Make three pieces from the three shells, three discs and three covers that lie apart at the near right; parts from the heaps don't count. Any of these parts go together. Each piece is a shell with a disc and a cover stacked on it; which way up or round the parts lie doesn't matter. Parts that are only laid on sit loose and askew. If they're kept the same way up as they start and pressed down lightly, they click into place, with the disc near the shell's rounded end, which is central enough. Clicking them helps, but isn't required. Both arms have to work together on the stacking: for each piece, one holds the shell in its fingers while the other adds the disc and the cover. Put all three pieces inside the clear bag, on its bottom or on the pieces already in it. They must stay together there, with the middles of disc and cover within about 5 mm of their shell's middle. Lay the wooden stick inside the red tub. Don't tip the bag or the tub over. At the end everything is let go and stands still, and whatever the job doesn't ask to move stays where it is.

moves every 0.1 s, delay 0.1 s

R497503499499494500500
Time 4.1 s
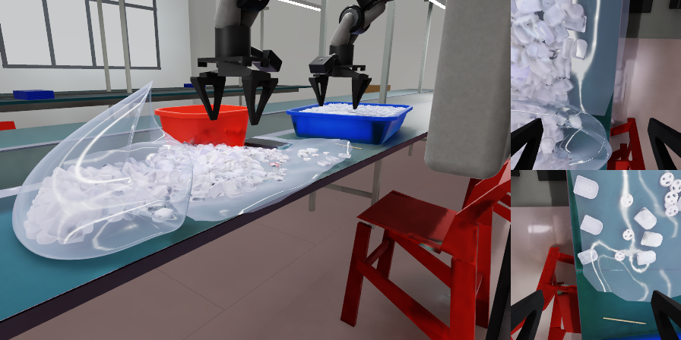C517 R555529465500600502424499565090e630441471 L495528391499600498578500438089e502441317

R496506499498489500500
R492512498496479499485
R489516497495472499486
R485519495494465500479e487503503
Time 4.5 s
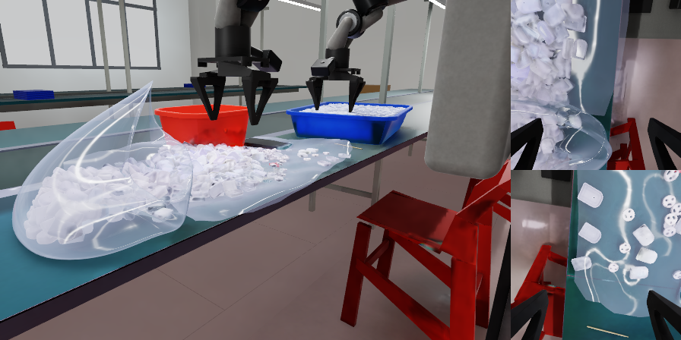C517 R551532464499600498412500547078e629442471 L495528391499600498578500438089e502441317

R484521494494461500487e482508505
R482521495494459499479
R479520496494459500487
R482521495494463500482
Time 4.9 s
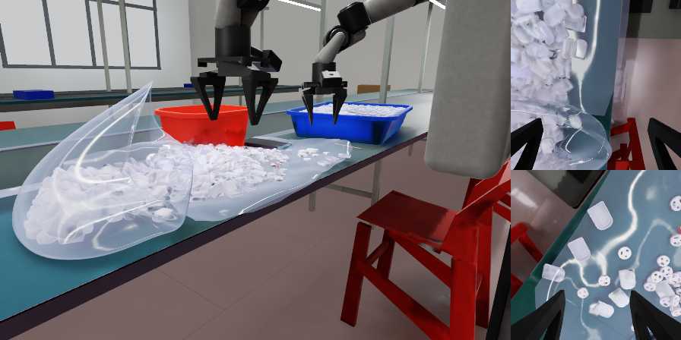C517 R545540462503599490400502493050e623446473 L495528391499600498578500438089e502441317

R485520493494466499490
R487517495495473499486
R488515496496478500492
R494517497498486500500
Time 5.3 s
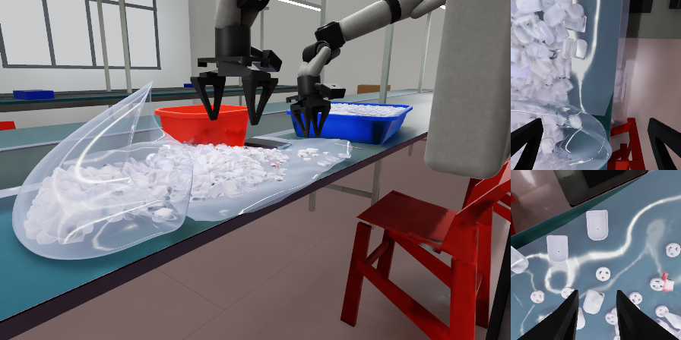C517 R539547460509598484413500451029e612455475 L495528391499600498578500438089e502441317

R497519499499492500500
R499518500500496500500
R499515501
R499508500
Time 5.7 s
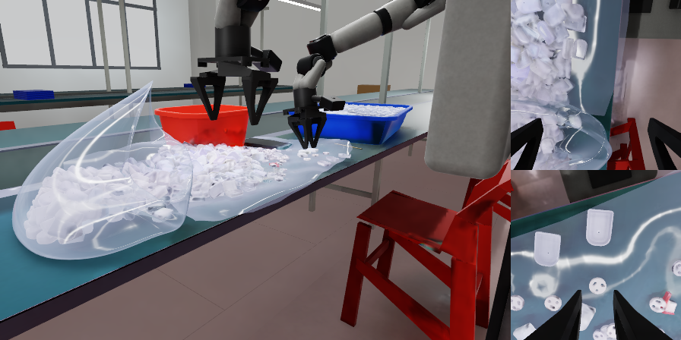C517 R538554459511598485418500443026e608461475 L495528391499600498578500438089e502441317

R499503501
hold
R499499502
hold
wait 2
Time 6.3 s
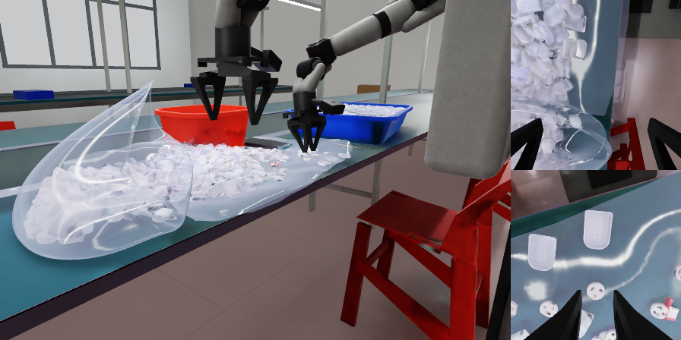C517 R538556459511598484418500442026e607462475 L495528391499600498578500438089e502441317

hold
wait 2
R500504501
R500508502
R500509501
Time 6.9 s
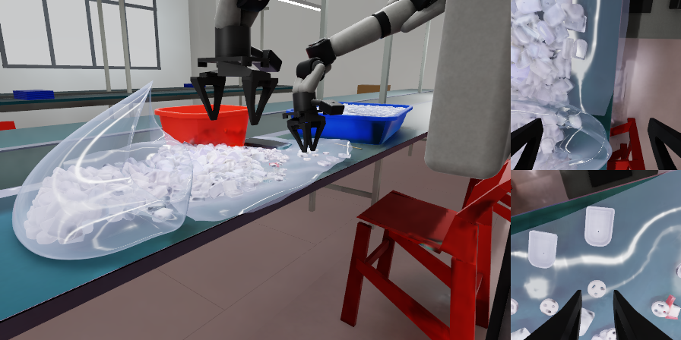C517 R537557460510598485418500442026e607463475 L495528391499600498578500438089e502440317

R501509499
R500508498 Le501490505
R500508499 Le501488506
R500507498 L501499506501504502500
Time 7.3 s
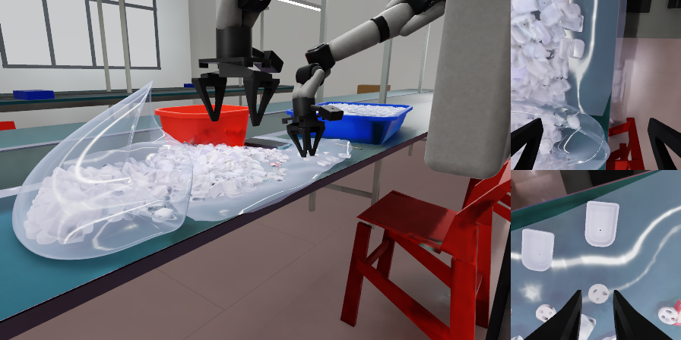C517 R537560460510598485418500442026e606464474 L496529390499600498578499438089e503439317

R500507499 L505501512501509503500
R500505499499500500485 L517508515500516503493
R500503499499500500485 L524510520500522504493
R500503498500501500492 L529511526500528505488e493496530
